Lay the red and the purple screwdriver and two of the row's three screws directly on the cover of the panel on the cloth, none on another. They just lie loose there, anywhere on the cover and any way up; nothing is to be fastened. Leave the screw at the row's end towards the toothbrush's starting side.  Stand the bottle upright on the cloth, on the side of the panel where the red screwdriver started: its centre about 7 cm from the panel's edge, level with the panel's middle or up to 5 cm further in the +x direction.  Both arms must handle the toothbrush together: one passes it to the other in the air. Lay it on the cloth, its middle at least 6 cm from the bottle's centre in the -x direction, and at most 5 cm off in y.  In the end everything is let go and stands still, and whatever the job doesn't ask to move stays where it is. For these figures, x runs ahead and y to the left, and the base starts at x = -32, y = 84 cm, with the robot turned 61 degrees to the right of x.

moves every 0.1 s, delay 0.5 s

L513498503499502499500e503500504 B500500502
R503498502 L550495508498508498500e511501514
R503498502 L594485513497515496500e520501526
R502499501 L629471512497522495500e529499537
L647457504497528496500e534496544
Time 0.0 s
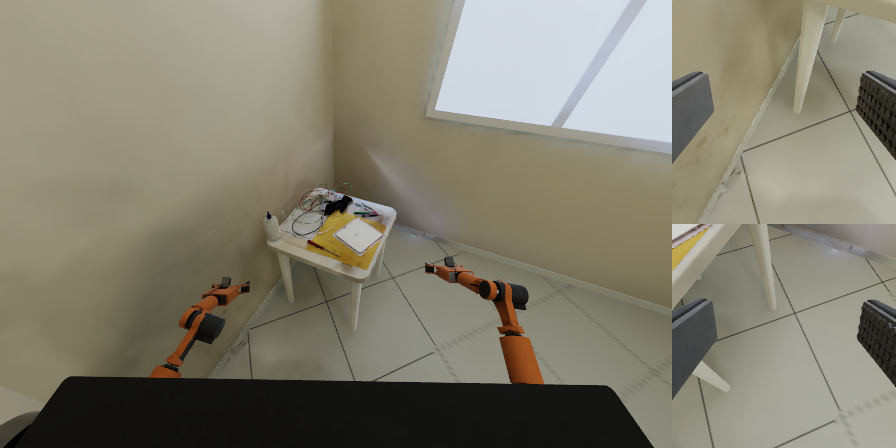C544 R605695387502568573600500498072e606651250 L403708376499568574600502500073e400653238 E500545

L649446492499531498500e536492547
L637440481501531500500e535488544
L614443473502529502500e533486539
L584454473503523503500e526487530
L548472481503514502500e516492517
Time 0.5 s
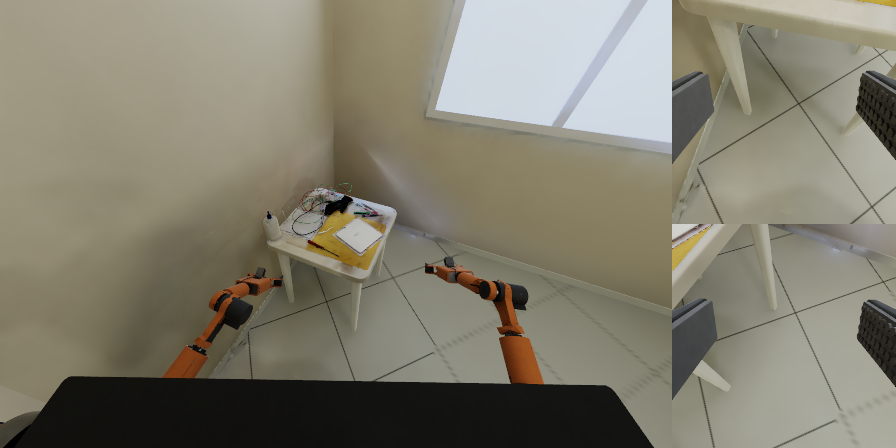C544 R605695387502568573600500498072e606651250 L448699379522571567596496473073e408652250 E500545

L517490493501505501500e507497505
L503499499
hold
hold
hold
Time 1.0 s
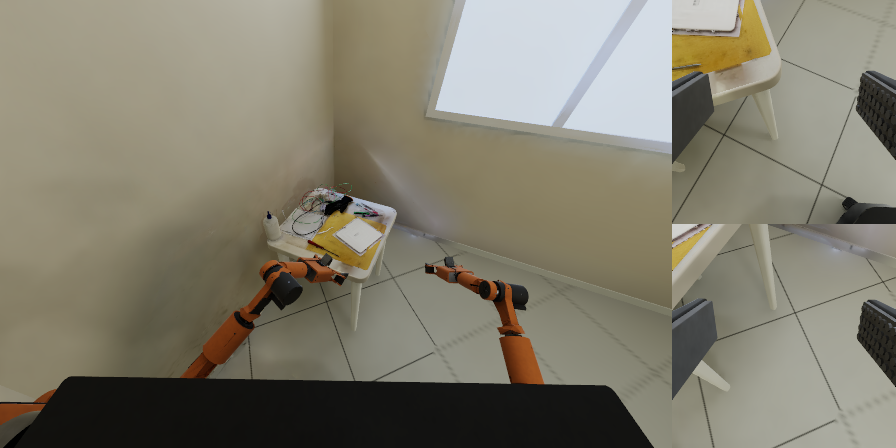C544 R605695387502568573600500498072e606651250 L506673368550571550572498431073e424647270 E500545

R499503500499501501500e497500503
R497511501495506504500e489499510
R492520501491511507500e479497521
R485525500488515509500e471494528
R476528497484518510500e464490534
R468527493482520510500e459486538
R461522487482521509500e457482536
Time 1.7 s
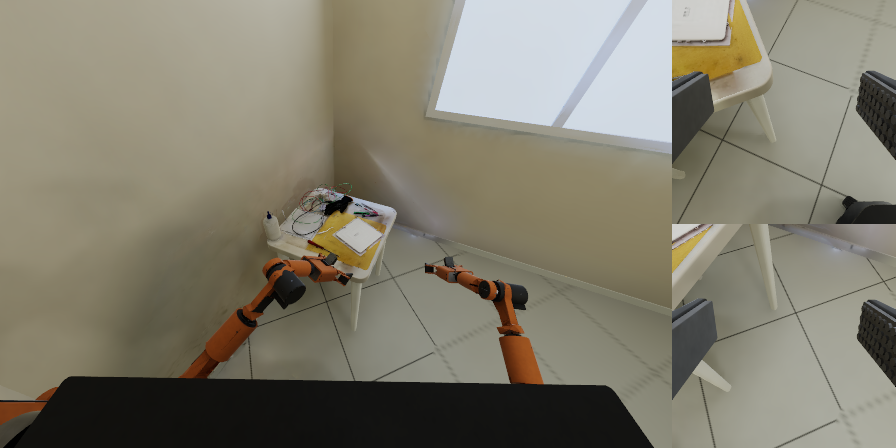C544 R605695387501568573600501497072e606651250 L510670366551571548569500427073e425646271 E500545

R456514482482520507500e457479534
R455506480483518505500e459476531
R457499479485516502500e462476526
R463494481488513500500e468478521
R472493485491509499500e477483514
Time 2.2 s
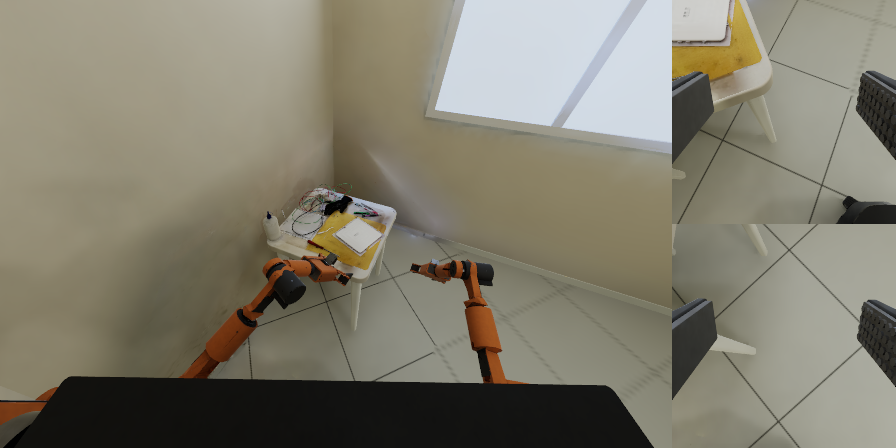C544 R596710385508586551592513464072e590646266 L510670366551571548569500427073e425646271 E500545

R483495491495505499500e487489508
R493497497e495496502
hold
hold
hold
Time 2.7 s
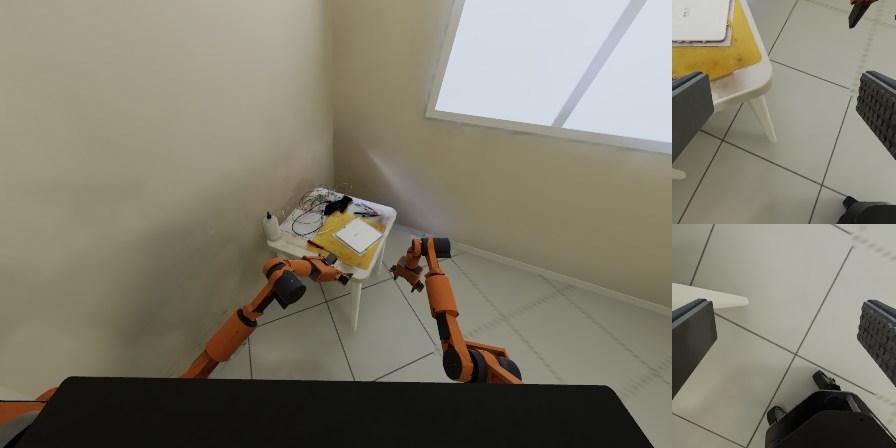C544 R573713374514597518572503430072e569634282 L510670366551571548569500427073e425646271 E500545

hold
B505501501
B510502502
B515502503
B518503504
B519504505
B519504505
B519504505
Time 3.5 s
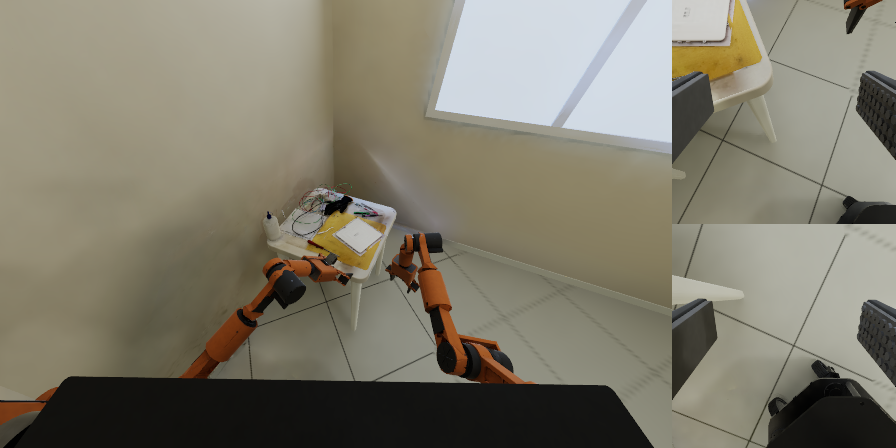C544 R570712373515598515570501428072e566632284 L510670366551571548569500427073e425646272 E500545

B519504505
B520504505
B520504505
B520504505
B520504504
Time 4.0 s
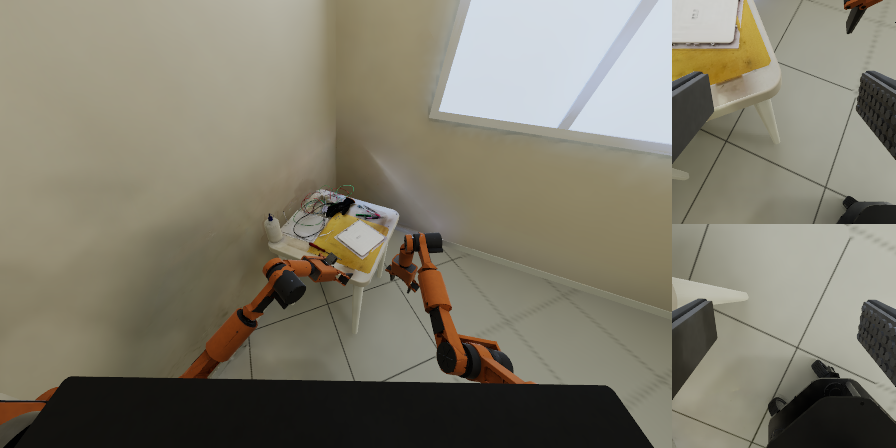C544 R563712373515598515570501428072e560632284 L504670366551571549569500428073e419646272 E500545

B519504504
B519505505
B519505505
B519505505
B520504504
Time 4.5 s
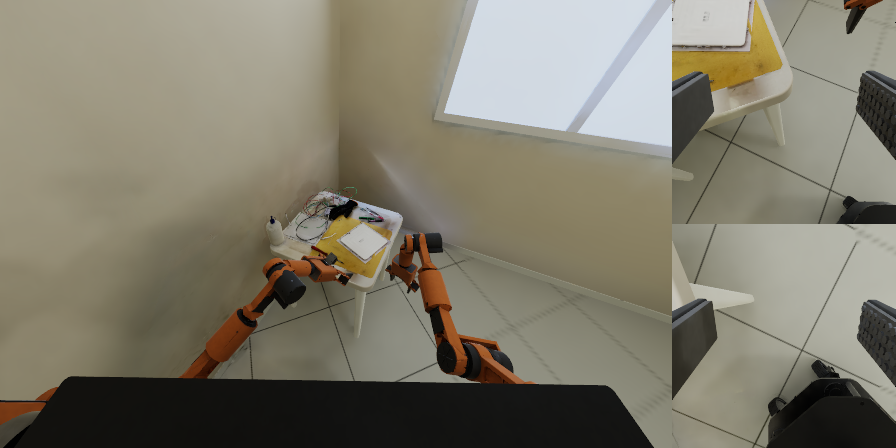C545 R569715371515598515570501428072e565635282 L510673365551571548569500427073e424649270 E500545

B520504505
B520504505
B520504505
B520504505
B519504505
